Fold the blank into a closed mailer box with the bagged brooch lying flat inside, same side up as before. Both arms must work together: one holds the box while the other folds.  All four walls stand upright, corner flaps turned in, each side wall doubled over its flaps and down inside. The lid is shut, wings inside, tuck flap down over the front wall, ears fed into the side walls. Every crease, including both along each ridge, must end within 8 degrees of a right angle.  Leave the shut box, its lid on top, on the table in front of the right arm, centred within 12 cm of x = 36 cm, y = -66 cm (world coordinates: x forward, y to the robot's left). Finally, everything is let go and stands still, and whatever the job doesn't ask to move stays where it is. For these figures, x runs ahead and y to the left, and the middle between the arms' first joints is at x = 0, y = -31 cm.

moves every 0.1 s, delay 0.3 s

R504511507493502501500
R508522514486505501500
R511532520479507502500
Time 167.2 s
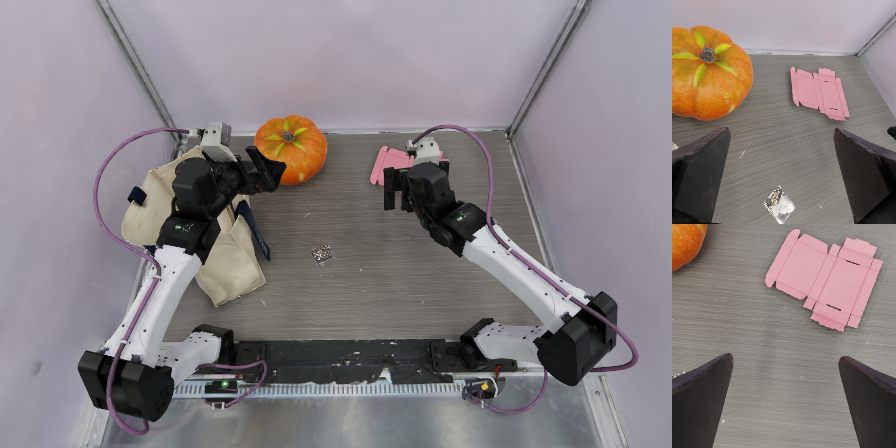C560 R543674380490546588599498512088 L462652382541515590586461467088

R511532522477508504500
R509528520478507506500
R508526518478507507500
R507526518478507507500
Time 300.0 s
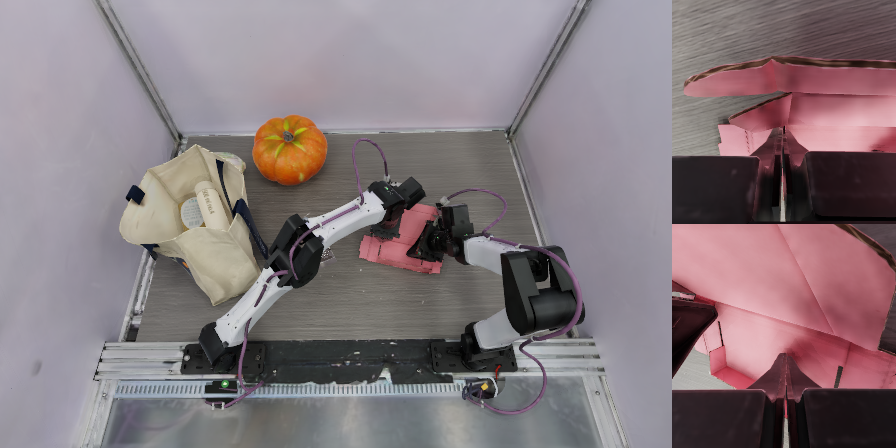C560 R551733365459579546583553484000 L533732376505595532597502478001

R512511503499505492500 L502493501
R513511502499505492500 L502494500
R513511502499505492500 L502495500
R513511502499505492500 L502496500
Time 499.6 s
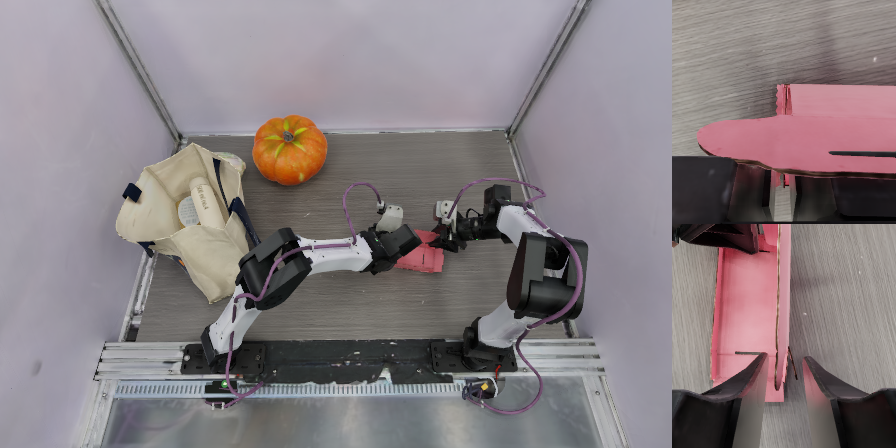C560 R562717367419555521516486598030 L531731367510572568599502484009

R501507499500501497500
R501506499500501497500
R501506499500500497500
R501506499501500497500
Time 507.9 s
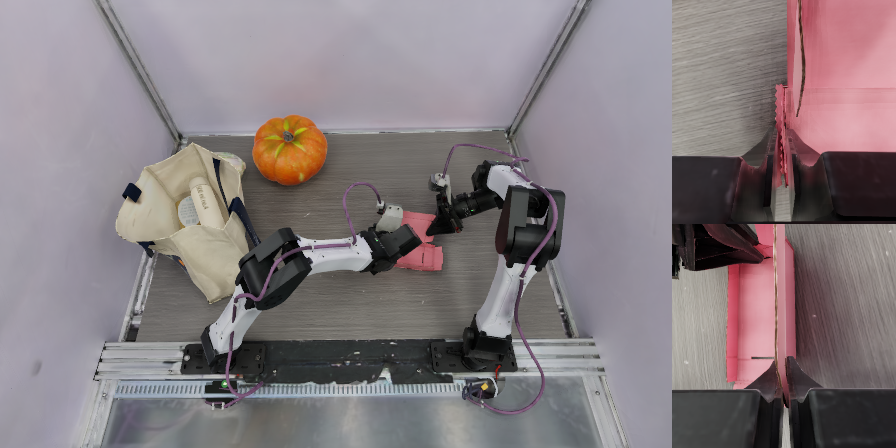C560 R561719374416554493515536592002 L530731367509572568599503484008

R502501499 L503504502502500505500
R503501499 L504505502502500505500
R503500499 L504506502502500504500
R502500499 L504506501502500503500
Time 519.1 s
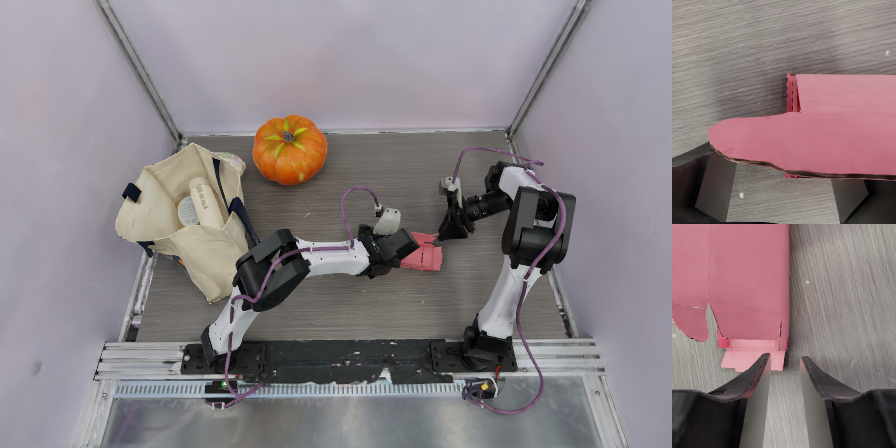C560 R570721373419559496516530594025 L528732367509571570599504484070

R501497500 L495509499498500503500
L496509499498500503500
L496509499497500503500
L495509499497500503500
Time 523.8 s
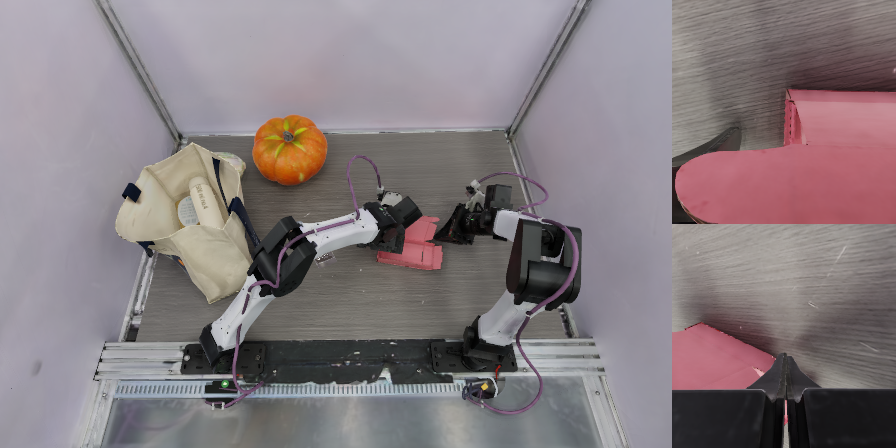C560 R571730376451575545580559488000 L530733371505589546599503484070

R496503490503505501500 L495509500
R498500491506506501500 L495509500
R500496495509507500500 L495509500
R500496497514510498500 L495509500
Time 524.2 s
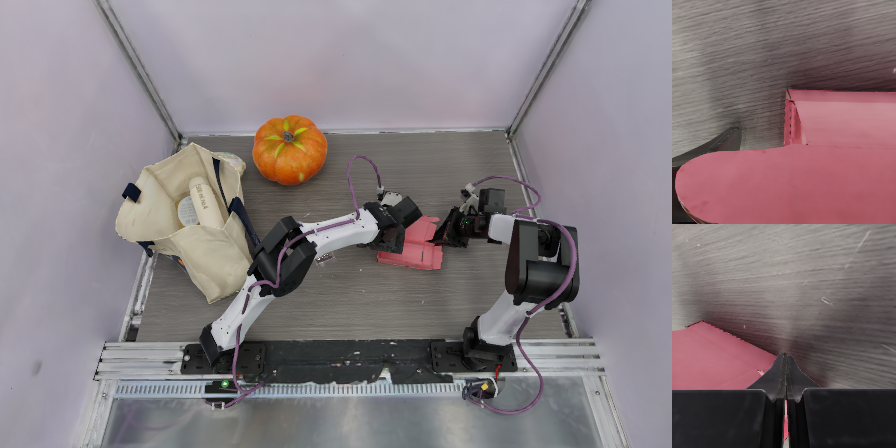C560 R568732374449574544578561488000 L530733371505589546599503484070

R500496497517514496500 L495509500
R498496497519516495500 L495509500
R499493503520516494500 L495509500
R502494508517514496500 L495509500
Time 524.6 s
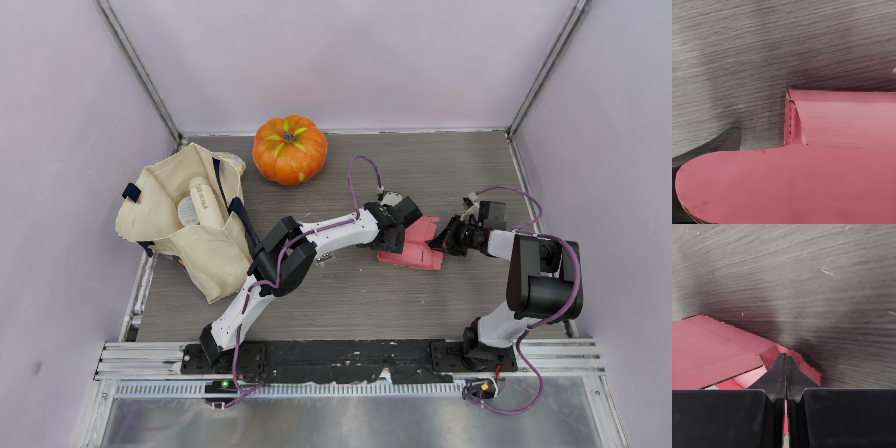C560 R566733369454570554578561487000 L530733371505589546599503484070

R503494510514513496500 L495509500
R503495509512512496500 L495509500
R502495507509509496500 L495509500
R502496506507507497500 L495509500
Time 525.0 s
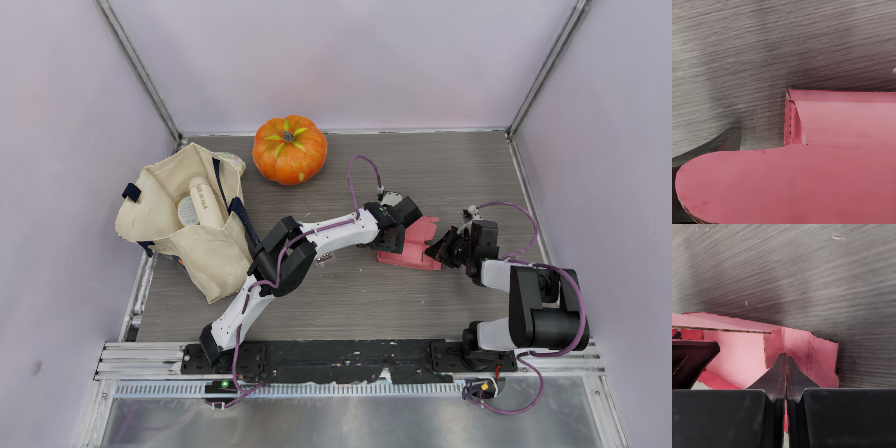C560 R564732366462564567580559489000 L530733371505589546599503484070

R503496507505506498500 L495509500
R502498505504505498500 L495509500
R502499503503504498500 L495509500
R503499503502504499500 L495509500
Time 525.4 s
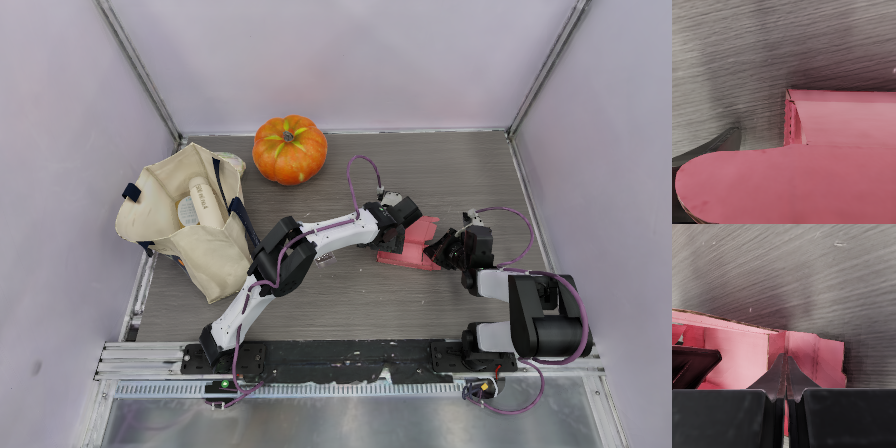C560 R564732367469560574581557488000 L530733371505589546599503484070

R504498503502503499500 L495509500
R503498503502503500500 L495509500
R503499502 L495509500
R502499502 L495509500
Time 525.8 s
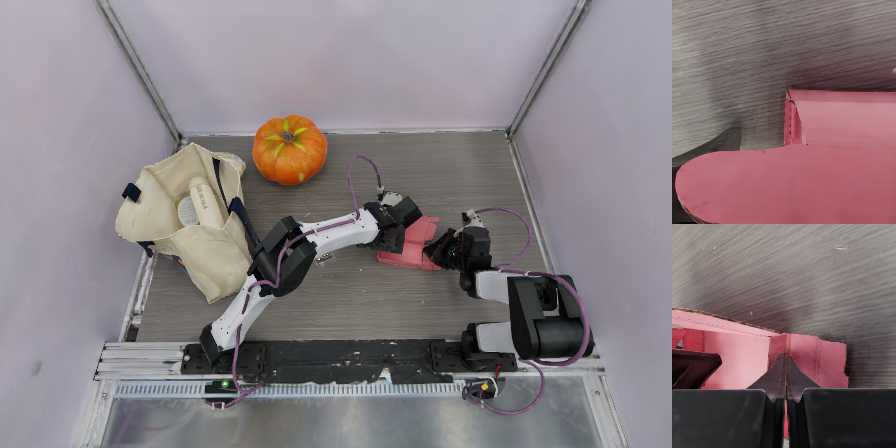C560 R563731367471559575582556488000 L530733371505589546599503484070

L495509500
L495509500
L495509500
L495509500
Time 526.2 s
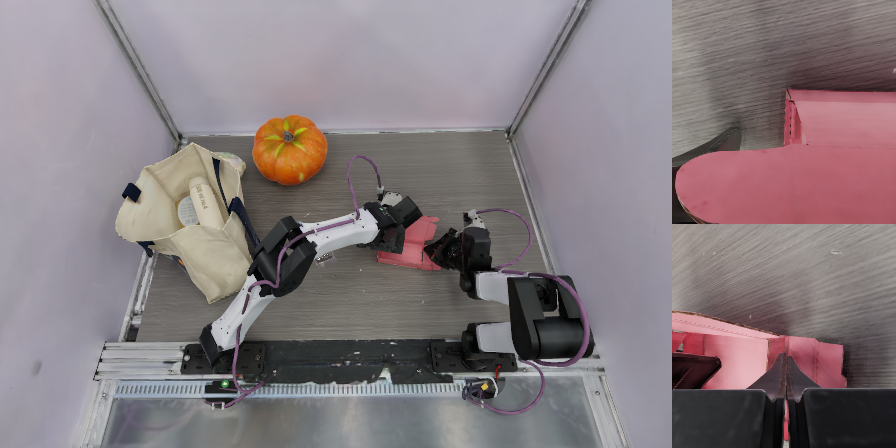C560 R564731368473558577582556487000 L530733371505589546599503484070

L495509500
L495509500
R506499496498500499500 L495509500
R513496492497500498500 L495509500
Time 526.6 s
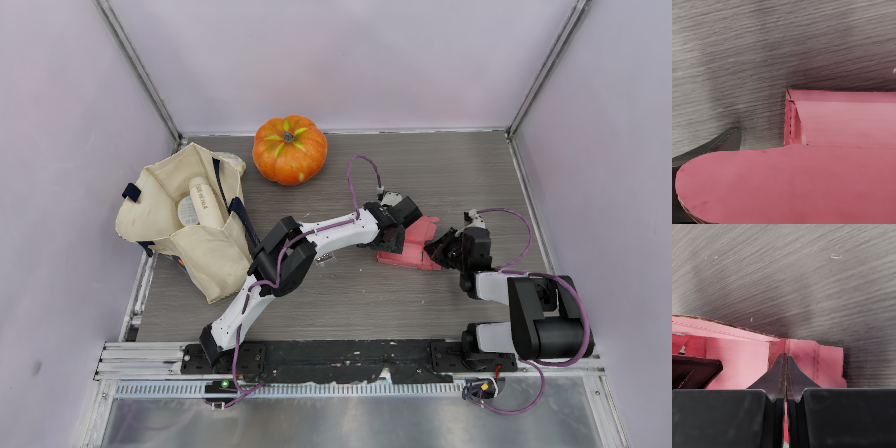C560 R564731368473557577582556487000 L530733371505589546599503484070

R519491481496499496500 L495509500
R523488471495497495500 L495509500
R514493457493495495500 L495509500
R506503446490494496500 L495509500
R497515452488493498500 L495509500
R491525453486494499500 L495509500
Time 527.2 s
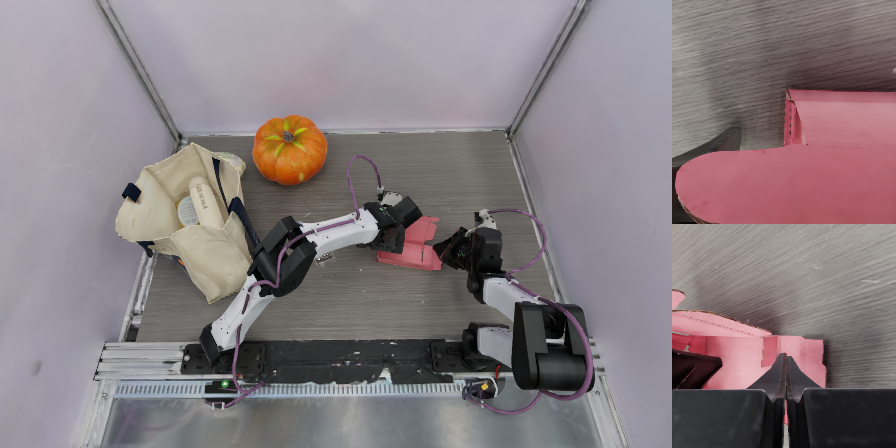C560 R571725366478555580583554486000 L530733371505589546599503484070

R489528457487496500500 L495509500
R486527465488497500500 L495509500
R486521476492498500500 L495509500
R488518488493499500500 L495509500
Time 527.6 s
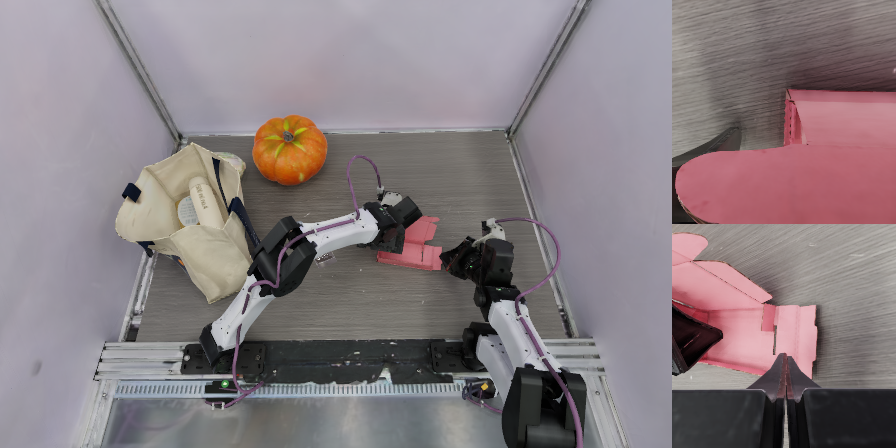C560 R571723356477557579585551488000 L530733371505589546599503484070

R490521491492501500500 L495509500
R493516500494502500500 L495509500
R495508510498502500500 L495509500
R499502515 L495509500
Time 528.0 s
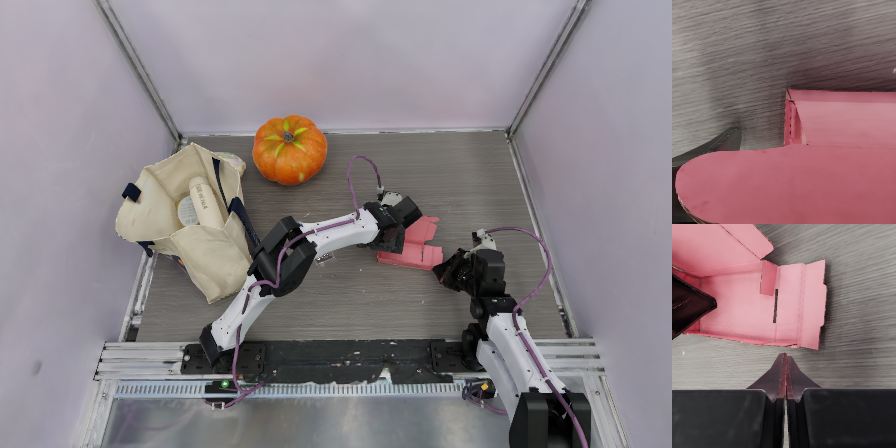C560 R567727350474560575586550489000 L530733371505589546599503484070

R501499516 L495509500
R501493516503501500500 L495509500
R501494514 L495509500
R501492516 L495509500
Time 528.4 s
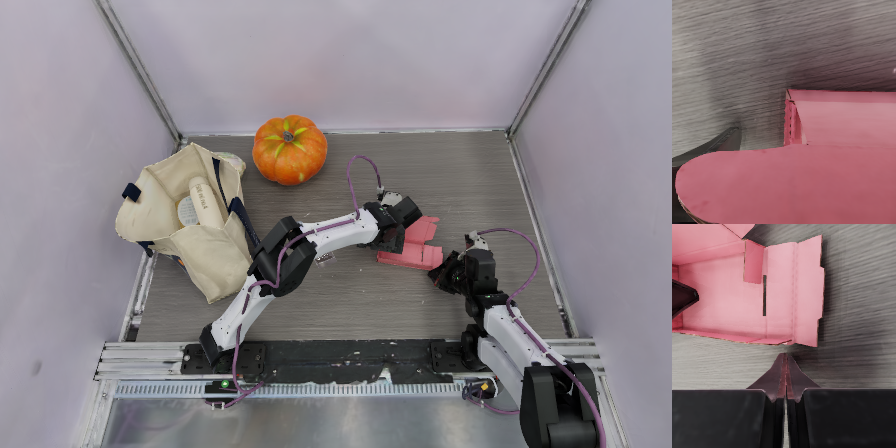C560 R565732350474565572586550486000 L530733371505589546599503484070

R501492518 L495509500
R500492518 L495509500
R499492518 L495509500
R499492515 L495509500
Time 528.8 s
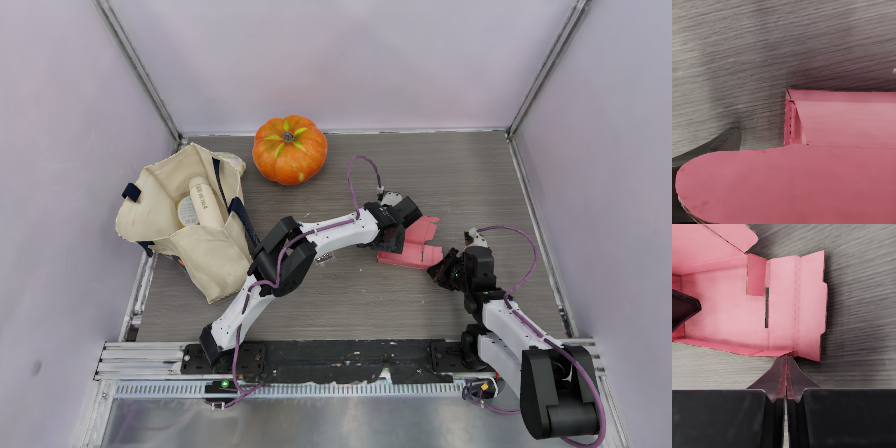C560 R565733352474564572585550486000 L530733371505589546599503484070

R499493514 L495509499
R497493513 L496509499
R497494512 L496509498
R498494511 L496509498
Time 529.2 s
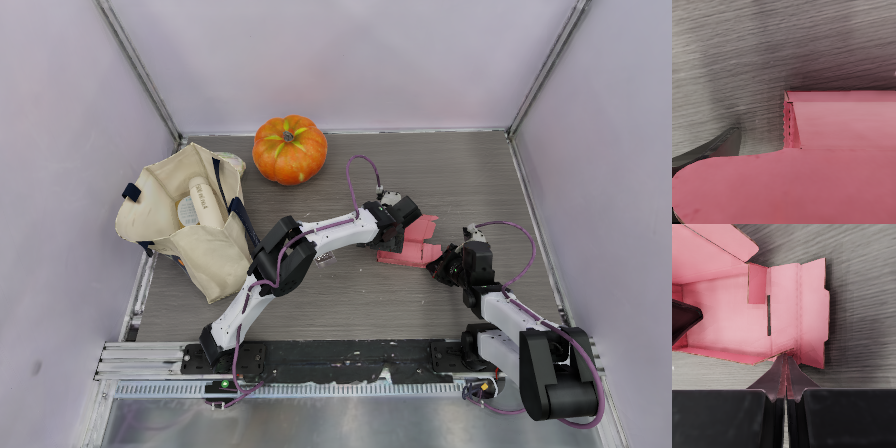C560 R564733355474565572585550485000 L529733371505589546599502484070

R499494511 L497509498
R500494510 L497509498
R500494510 L497509498
R501494510502502499500 L497509498
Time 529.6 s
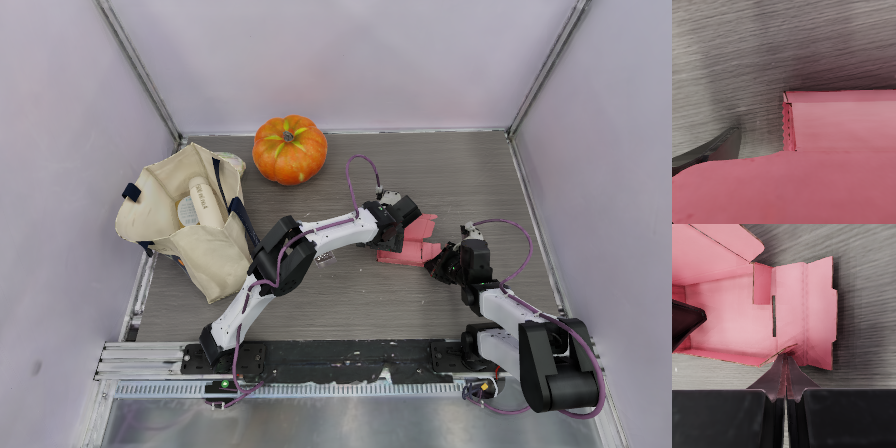C560 R563733356473565571585551486000 L529733371505589546599502485070

R502494509502502499500 L497509498
R502494509 L497509498
R502494509 L497508498
R502494509 L496509498
